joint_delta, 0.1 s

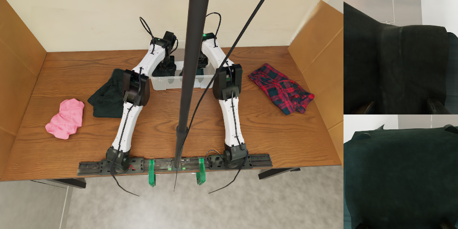R joints 14 142 135 -68 0 14, 529 -131 88, 24 6 -97, -2 -100 -6, 46. L joints -25 145 139 -65 -6 -21, 524 37 91, 34 -3 -94, -4 -100 2, 37. Camera -190 38 893, 46 -3 -89, -4 -100 1

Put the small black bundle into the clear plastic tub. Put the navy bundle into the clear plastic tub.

R508501507500499499454 L513500505496499493463
